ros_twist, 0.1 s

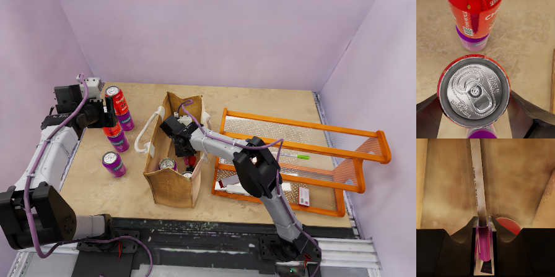R 342 79 41, 48 10 -87, 17 -99 -2, 11. L 374 359 207, 77 -1 -63, 3 -100 5, 68. Camera -127 -15 860, 55 0 -83, 4 -100 2

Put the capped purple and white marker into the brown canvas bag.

right_twist: {linear: {x: 0.000, y: 0.010, z: -0.002}, angular: {x: 0.01, y: -0.01, z: 0.06}}
right_gripper: {position: 0.000}
left_twist: {linear: {x: 0.006, y: 0.003, z: 0.010}, angular: {x: -0.01, y: -0.05, z: 0.01}}
left_gripper: {position: 0.050}
